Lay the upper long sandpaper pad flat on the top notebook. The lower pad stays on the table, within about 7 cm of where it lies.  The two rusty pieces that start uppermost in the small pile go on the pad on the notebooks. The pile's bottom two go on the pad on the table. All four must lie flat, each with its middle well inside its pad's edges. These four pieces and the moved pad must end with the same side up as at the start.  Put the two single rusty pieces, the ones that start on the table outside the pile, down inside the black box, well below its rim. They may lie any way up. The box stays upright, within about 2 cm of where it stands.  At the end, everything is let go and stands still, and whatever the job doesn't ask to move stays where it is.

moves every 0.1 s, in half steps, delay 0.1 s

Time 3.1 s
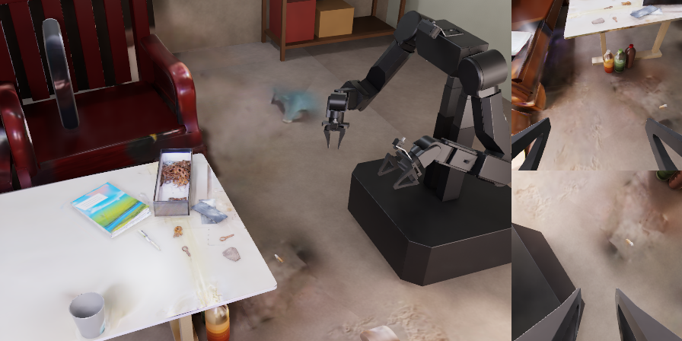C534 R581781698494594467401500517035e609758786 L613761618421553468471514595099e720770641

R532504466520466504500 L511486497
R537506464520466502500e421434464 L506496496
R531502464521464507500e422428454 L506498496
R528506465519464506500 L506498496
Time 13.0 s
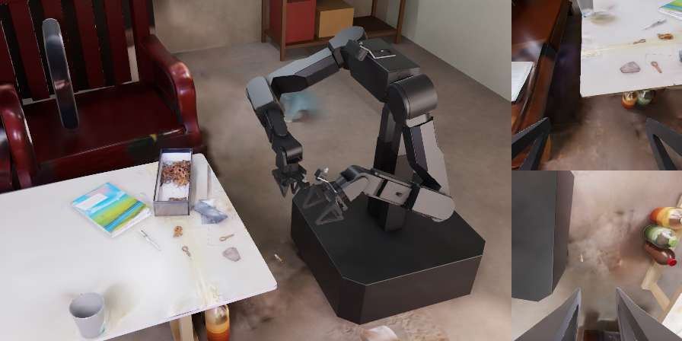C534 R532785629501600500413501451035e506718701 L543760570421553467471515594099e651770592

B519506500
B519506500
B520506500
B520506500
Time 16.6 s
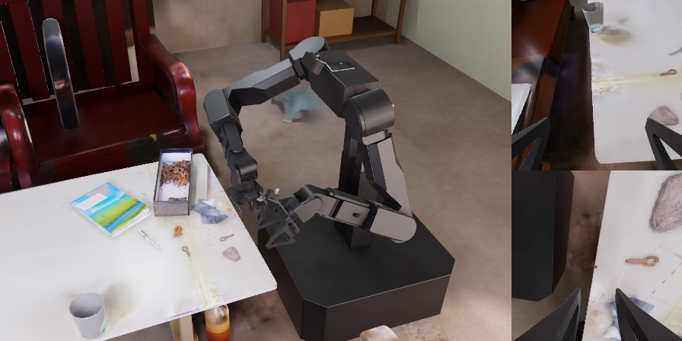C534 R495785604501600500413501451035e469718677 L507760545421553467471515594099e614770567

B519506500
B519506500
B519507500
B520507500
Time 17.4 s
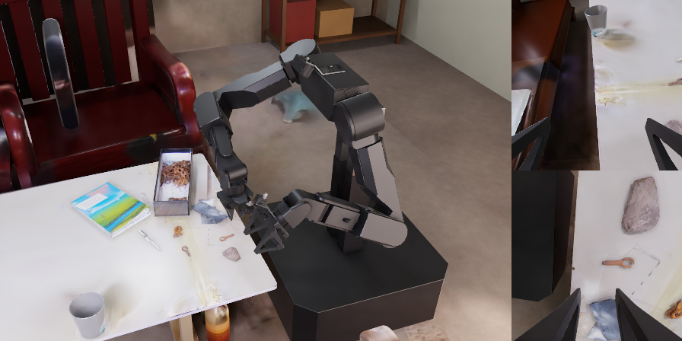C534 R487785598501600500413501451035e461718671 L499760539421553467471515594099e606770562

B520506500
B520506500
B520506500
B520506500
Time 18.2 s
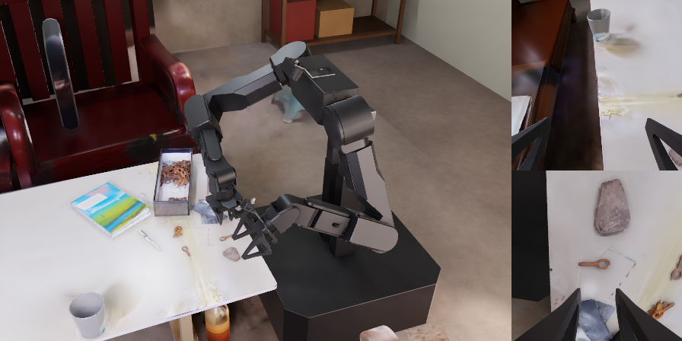C534 R479785593501600500413501451035e453718665 L490760534421553467471515594099e598770556

B520507500
B520507500
B520507500
B520506500
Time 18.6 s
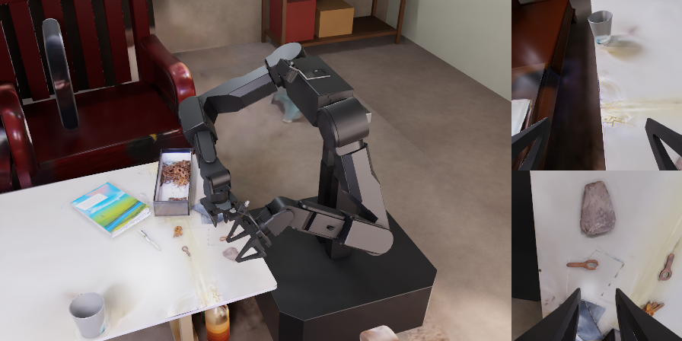C534 R475785590501600500413501451035e449718663 L486760531421553467471515594099e593770554

B519506500
B519506500
B519506500
B520506500
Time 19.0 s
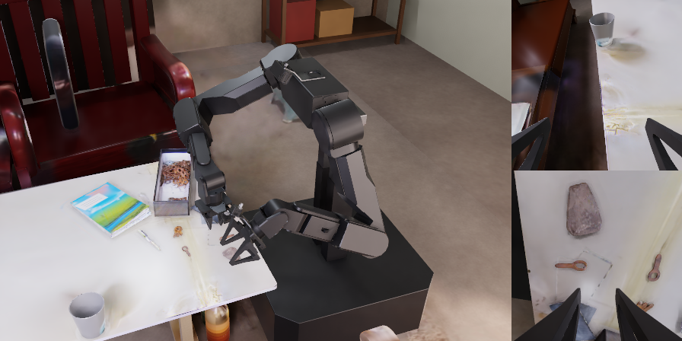C534 R471785587501600500413501451035e445718660 L482760528421553467471515594099e589770551

B520506500
B520506500
B520506500
B520506500
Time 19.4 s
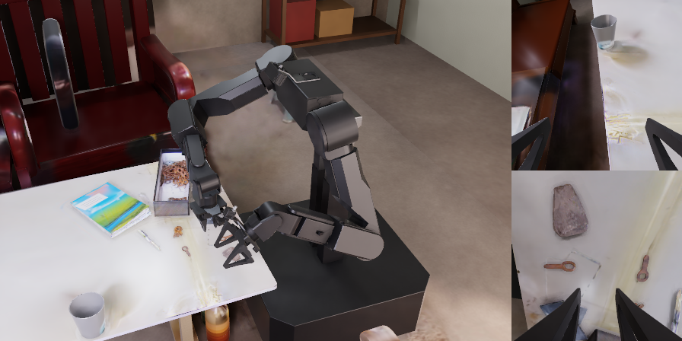C534 R467785584501600500413501451035e441718657 L478760525421553467471515594099e585770548

B520506500
B520506500
B520507500
B520507500
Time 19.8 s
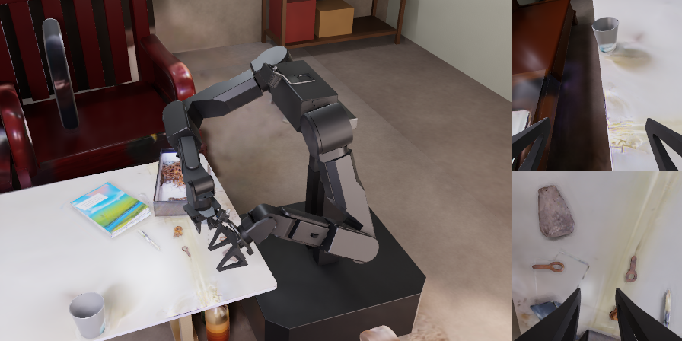C534 R463785582501600500413501451035e437718654 L474760523421553467471515594099e581770545

B520507500
B520506500
B520506500
B519506500
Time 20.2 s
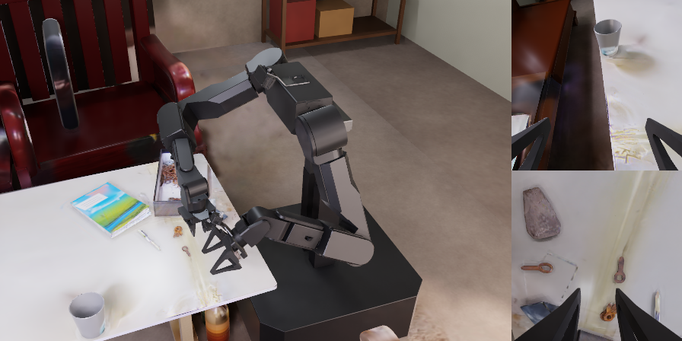C534 R459785579501600500413501451035e433718652 L470760520421553467471515594099e577770542

B519506500
B519506500
B520506500
B520506500
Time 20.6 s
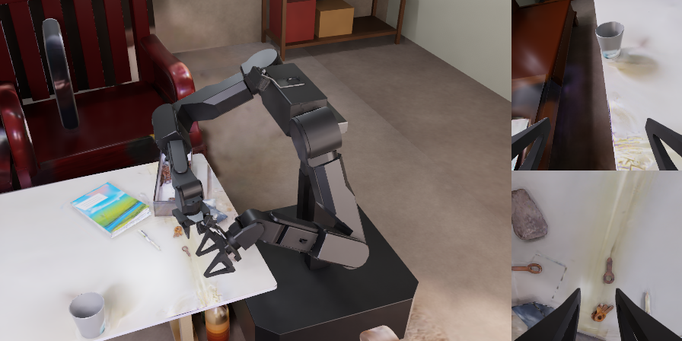C534 R455785576501600500413501451035e429718649 L466760517421553467471515594099e573770540

B515505500
B510504500
B506502500
hold
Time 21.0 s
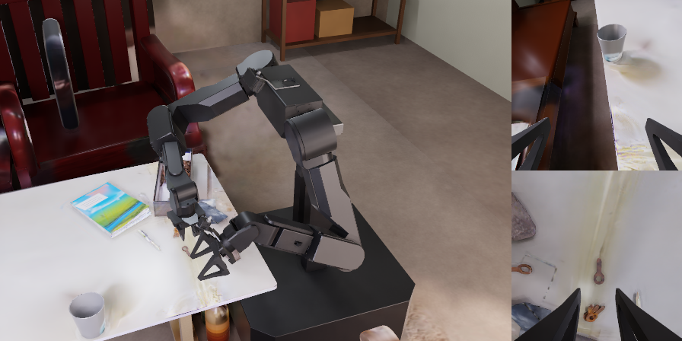C534 R452785574501600500413501451035e426718647 L463760515421553467471515594099e570770538

hold
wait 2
R492512512
R485526527
R484544531e494488511
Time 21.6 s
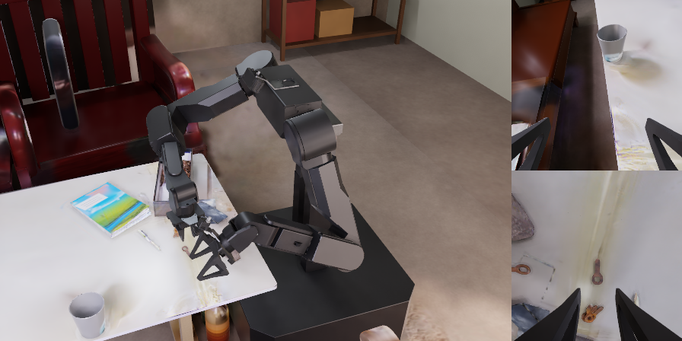C534 R451786574500600498414499449035e426718647 L463760515421553467471515594099e570770538

R484554529e495488503
R488536519
R490524505
R493526502
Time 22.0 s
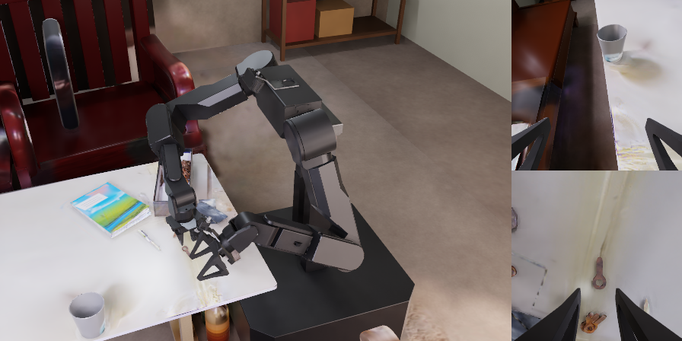C534 R449793578501600499413500451035e425717647 L463760515421553467471515594099e570770538

R497532503e502500488
R503530503e502498486
R505520504
R500510500
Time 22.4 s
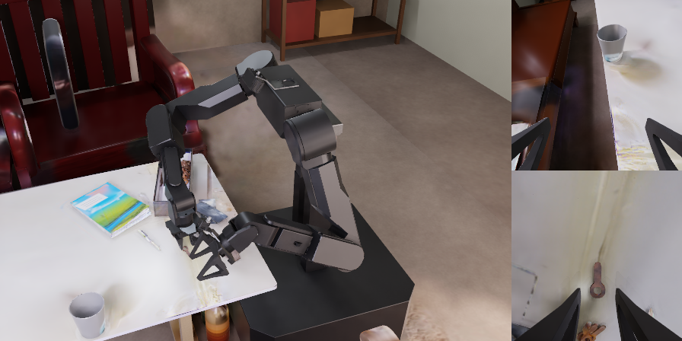C534 R449798578501600500413500451035e426717646 L463760515421553467471515594099e570770538

R498514499
R502518501
R502520501
R506518502
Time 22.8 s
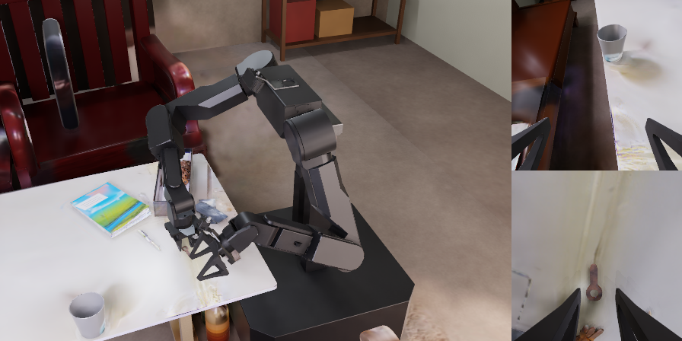C534 R448799578500600499413499451035e426717646 L463760515421553467471515594099e570770538

R508516502
R511512504
R511512504
R511510504
R511512504
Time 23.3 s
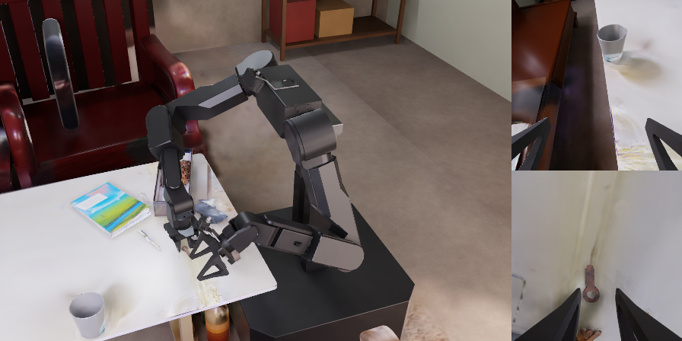C534 R447800578500600499413499451035e426718645 L463760515421553467471515594099e570770538

R510508503
R504504501
hold
hold
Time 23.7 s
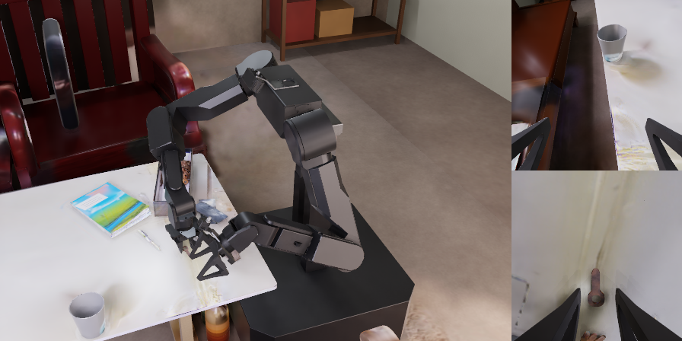C534 R449801578500600500413500451035e426719645 L463760515421553467471515594099e570770538

R503504497
R506508494
R509510492
R506510496
R500508500
R499508502
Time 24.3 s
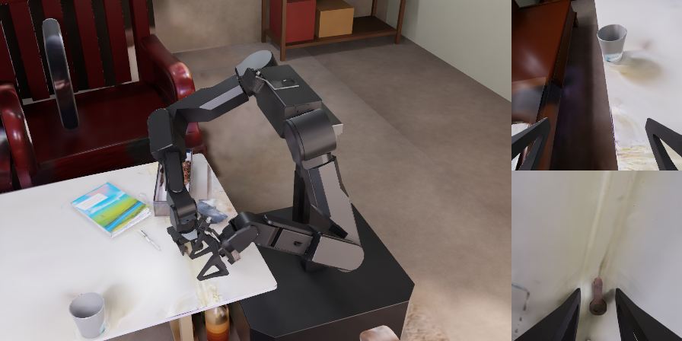C534 R450803577501600500413500451035e427720644 L463760515421553467471515594099e570770538

R499510502
R501508503
R500504500
R499504502
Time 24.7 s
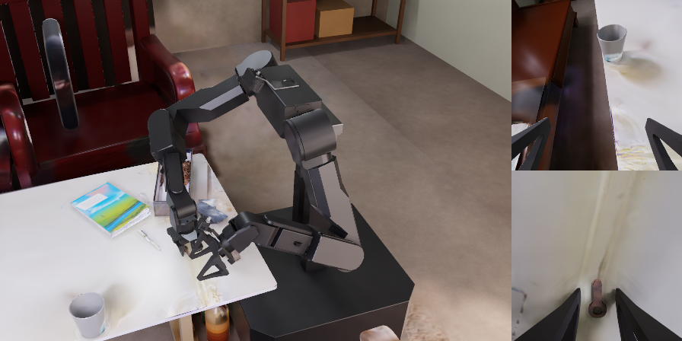C534 R450803577500600500413500451035e427720644 L463760515421553467471515595099e570770538

R499504502
R500504500
R500504500
R499504502
R499504502
R499504502
R499504502
R499504502
R499504502
R499504502
R499502502
hold
R499502502500502500495
R499500502500502500495
R501502503500500500490
R501502503500500500490
R501502503500500500490
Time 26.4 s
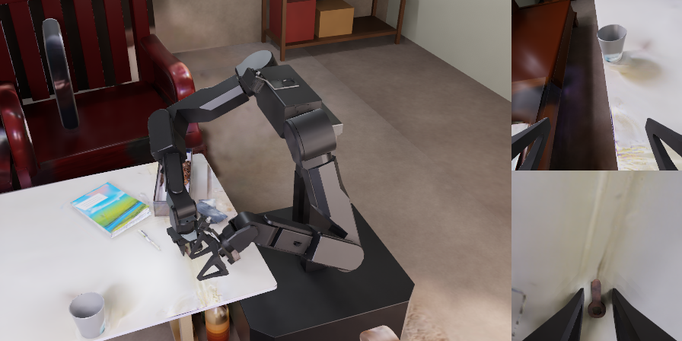C534 R450803577500600499413500451023e427720644 L463760515421553467471515595099e570770538

R501500503500502500490
R499498504500502500490
R499498504500500500492
R499498502500500500494
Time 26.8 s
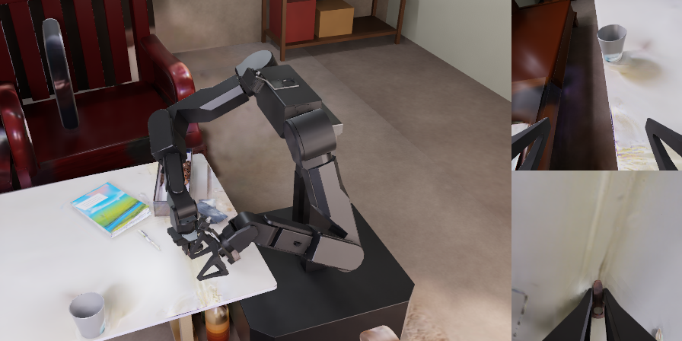C534 R450803577500600499413500451008e427720644 L463760515421553468471515595099e570770538

R499498502500500500495
R499498502500500500495
R499498502500500500495
R499498502500500500495
R500488500500500500505
R499476502
R498470499
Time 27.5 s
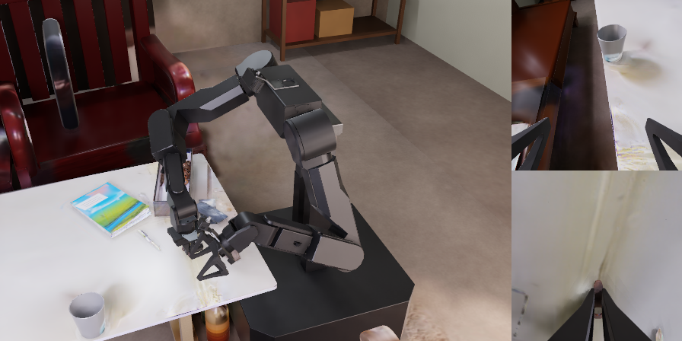C534 R451803577501600500413501451007e427720644 L463760515421553468471515595099e570770538

R495468496
R490474493
R486478491
R486482491
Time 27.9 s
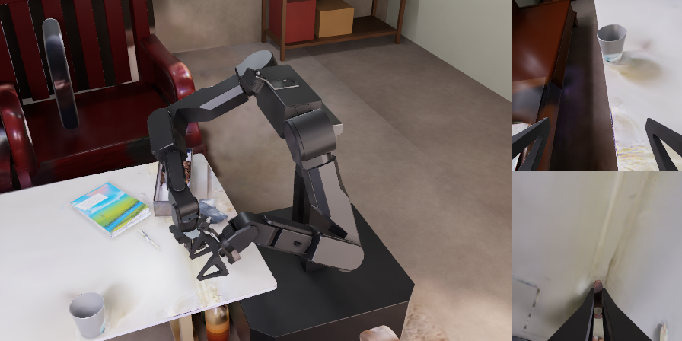C534 R452802578501600501413502451007e427720645 L463760515421553468471515595099e570770538

R488482492
R488480492
R490484493
R495492496
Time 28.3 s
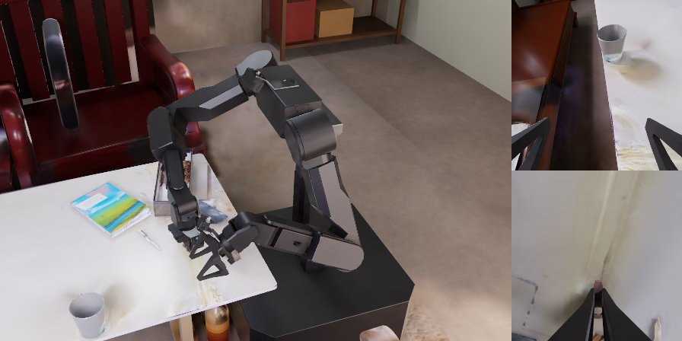C534 R450800577500600500413500451007e426719645 L463760515421553468471515595099e570770538

hold
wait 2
R499472502
R497444501
R489416522
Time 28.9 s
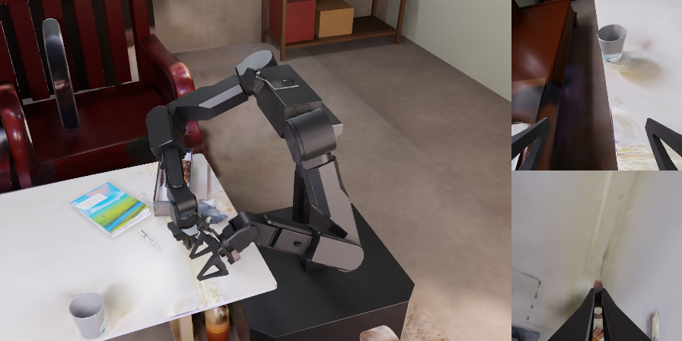C534 R450795578501600501412501452007e425715648 L463760515421553468471515595099e570770538

R485410546497496501500
R482438568e477434566
R482468570498494499500e484444562
R484488577504492501500
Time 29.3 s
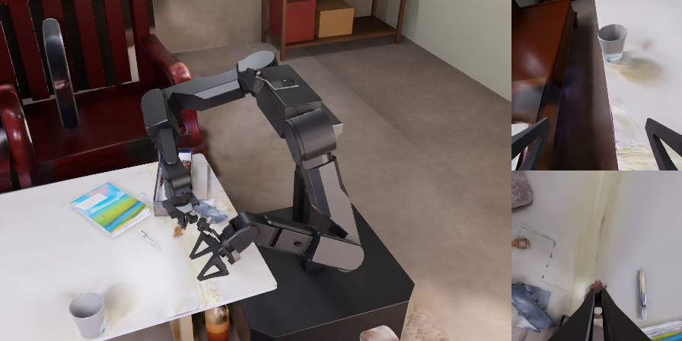C534 R445781588500600498413499450007e421706657 L463760515421553467471515594099e570770538

R495500553
R492502552
R490502558500494500500
R479502579e502472566
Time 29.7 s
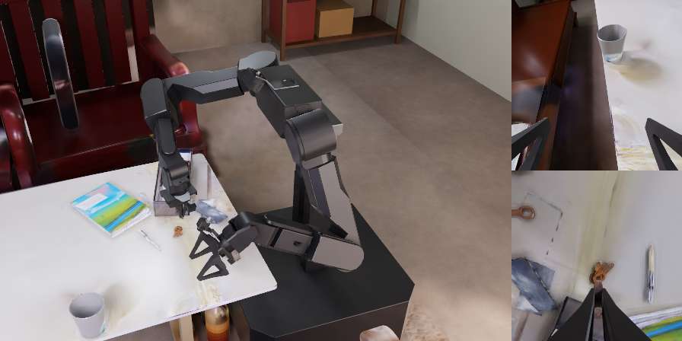C534 R444780598501600499415500448007e421701667 L463760515421553467471515594099e570770538

R483506558e501476542
R488502551503496503500
R490504556502492501500
R482504580
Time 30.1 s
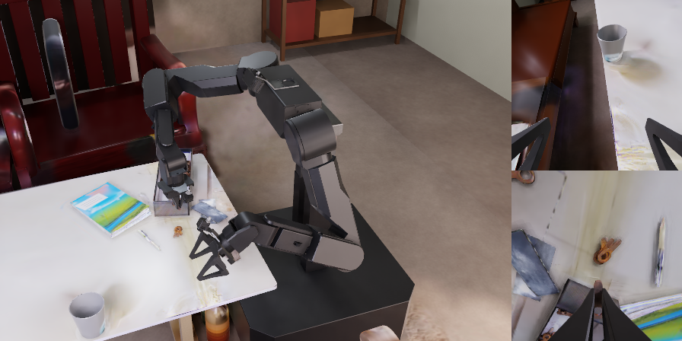C534 R441780609501600499416500446007e421697677 L463760515421553467471515594099e570770538

R482506557
R488506551
R490506556500494500500
R479504579e523494573
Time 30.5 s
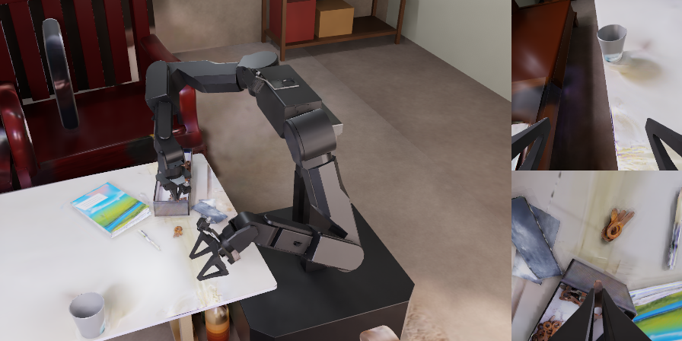C534 R437780620501600498417500445007e423695687 L463760515421553467471515594099e570770538

R483506560e519498552
R488506549500498500500
R490508551500492500500
R482508576
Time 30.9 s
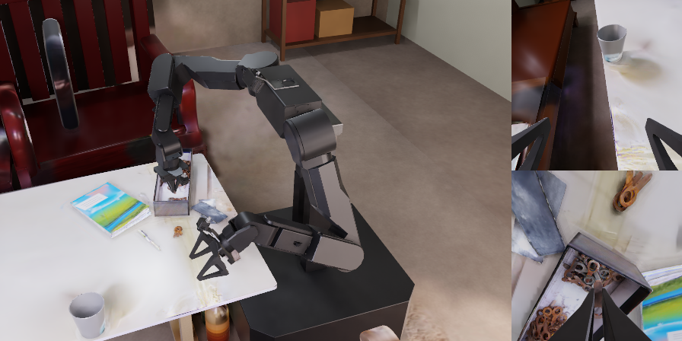C534 R434780632500600499418500443007e427693698 L463760515421553467471515594099e570770538

R485506554
R483510551
R483516560502496501500
R478516575504498499500
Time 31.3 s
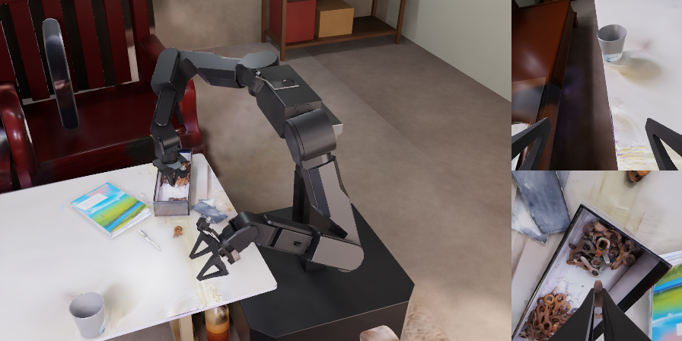C534 R431781642500600498419499441007e431691706 L463760515421553467471515594099e570770538

R475526572
R475532557e521516532
R488550542e513530517
R498560527
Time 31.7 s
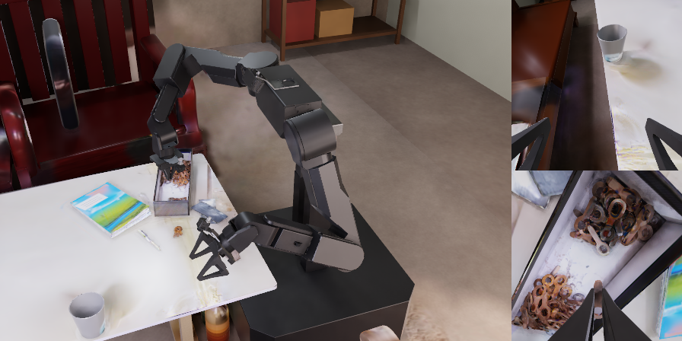C534 R427785653499600499419498441007e435691712 L463760515421553467471515594099e570770538

R503548516
R504540508
R506542502
R510544501
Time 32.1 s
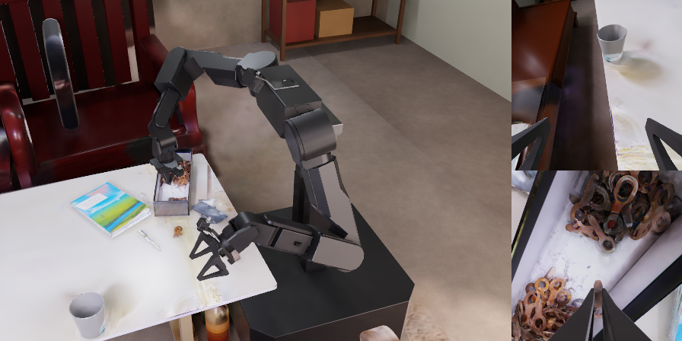C534 R426791654499600499419499442007e435695713 L463760515421553467471515594099e570770538

R508538502
R505530504
R508528502
R508530502
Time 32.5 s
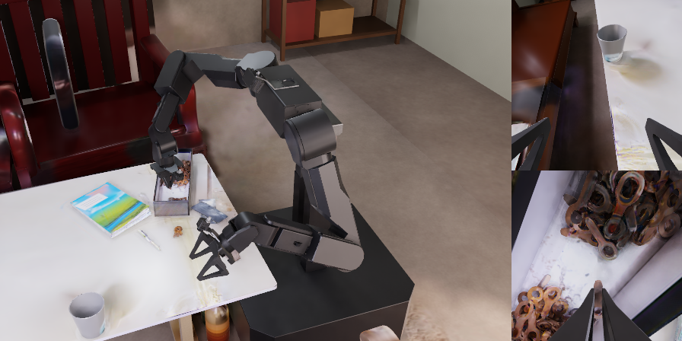C534 R426794654499600499418498442007e435697712 L463760515421553467471515594099e570770538

R510528503
R509528505
R510528503
R511526504
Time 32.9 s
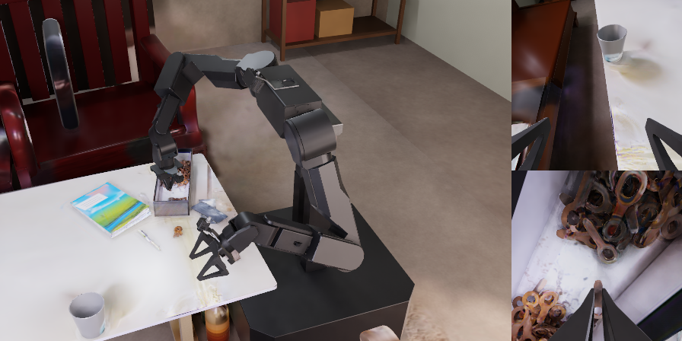C534 R426797654499600499418498442007e434698711 L463760515421553467471515594099e570770538

R511522504
R509518505
R509518505
R511518506
R511518504
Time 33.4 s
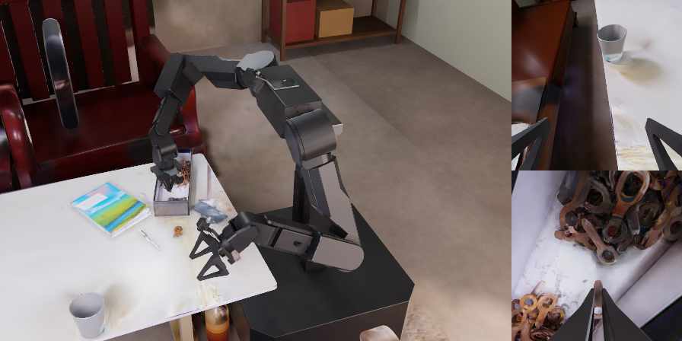C534 R426798654499600499419499442007e434699711 L463760515421553467471515594099e570770538

R510514503
R504506501
hold
hold
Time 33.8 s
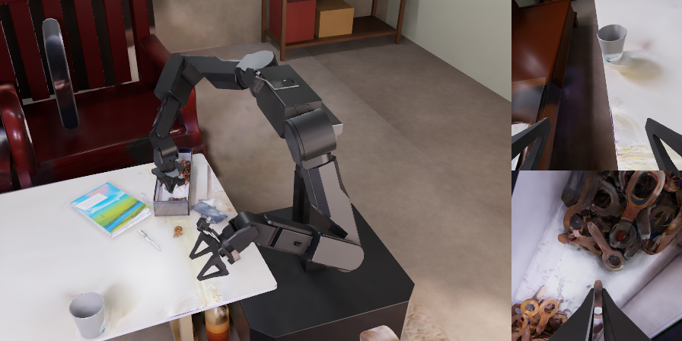C534 R427799654500600500419500442007e434700710 L463760515421553467471515594099e570770538

hold
R500502500500500500518
R500502500500500500518
R500500500500500500513
hold
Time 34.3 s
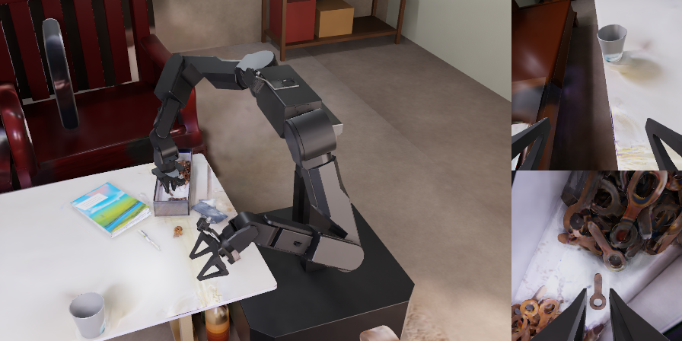C534 R427799654500600500419500442024e434700710 L463760515421553467471515594099e570770538

hold
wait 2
R500470500500498500500
R500442500498496499500
R508408482496488501513
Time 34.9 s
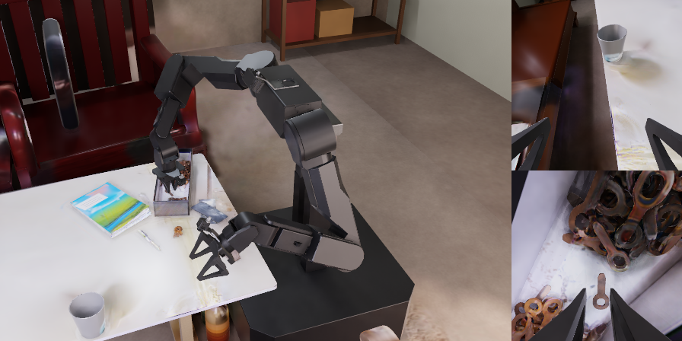C534 R429797655503600501420503440024e434698710 L463760515421553467471515594099e570770538

R509390471496482505513
R524420457494470504508
R529454455494462504500
R537476451497458503500
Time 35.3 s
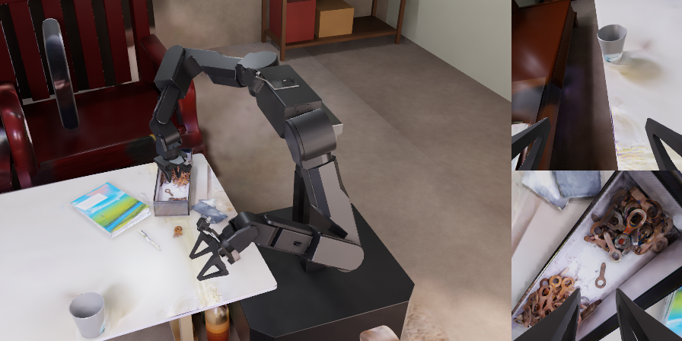C534 R433784651501600502431502428036e433692710 L463760515421553467471515595099e570770538

R542476436495458503500
R545478432495458503500e474514452
R546482435496460501500e475518448
R532488452496474501500
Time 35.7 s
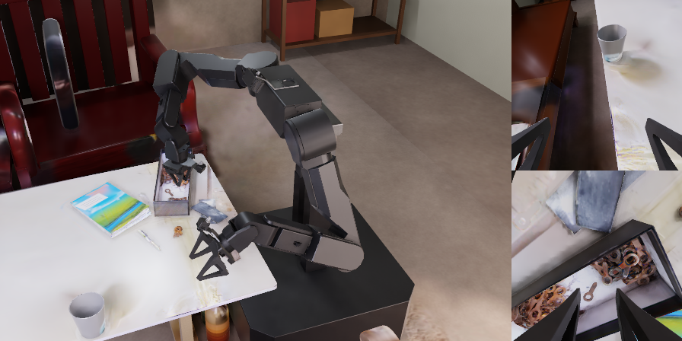C534 R441781640501600501453501412036e429694702 L463760515421553468471515595099e570770538

R539494456498472499500
R545494451497468501500
R539494456496474499500
R547496458499472497500
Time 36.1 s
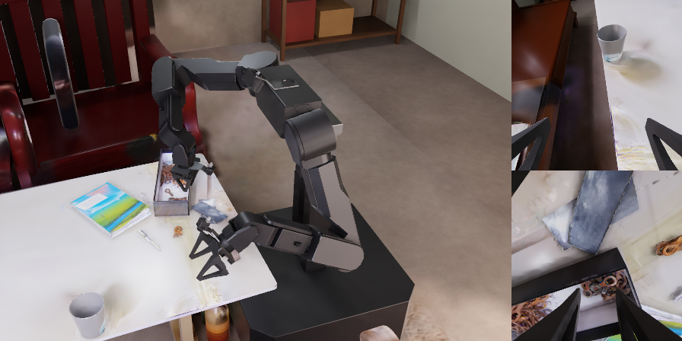C534 R448780631500600499470500404036e425696692 L463760515421553467471515595099e570770538

R545498458500468500500
R545498460499472497500
R545496458498472499500
R546498462500468500500
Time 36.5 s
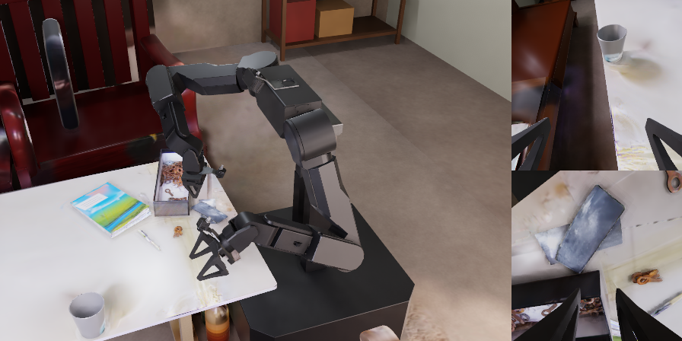C534 R455780624500600500487500401036e422699679 L463760515421553467471515594099e570770538

R544498462499472497500
R545498458498472499500
R545500460500470500500
R544500462499472497500e499520437
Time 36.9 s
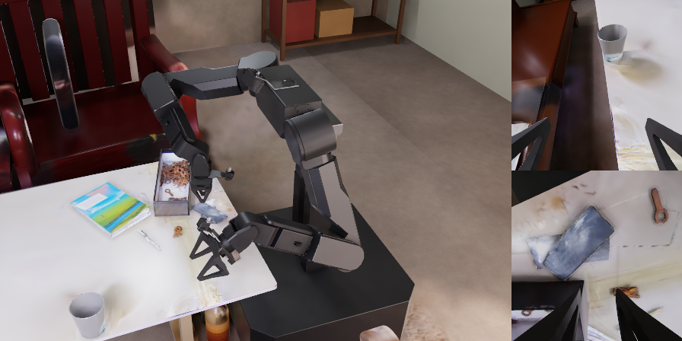C534 R463780616500600500507500400036e421701667 L463760515421553467471515594099e570770538

R543502457498472499500e503522434
R541504457500470500500
R536498455498476499500
R533506458498474499500
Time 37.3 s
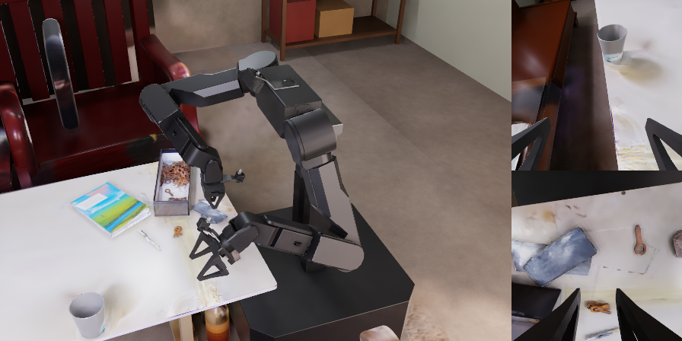C534 R472781608501600500528500404036e421705653 L463760515421553467471515594099e570770538

R528514465500470500500
R540524454498470499500
R538528454496474499500
R523538469499486497500e515518452
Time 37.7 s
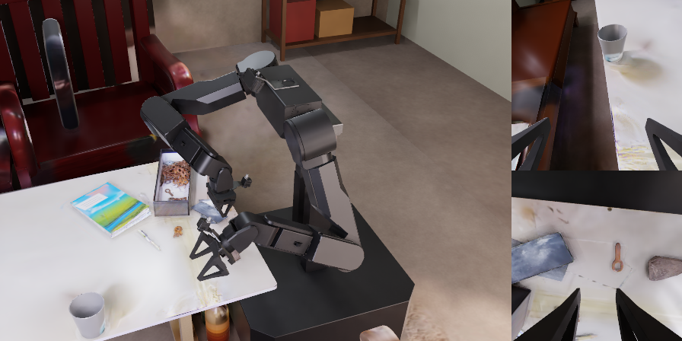C534 R478785602500600500548500412036e424709641 L463760515422553467471515594099e570770538

R513538479e510504461
R500534494503494505500
R494526492
R500516494
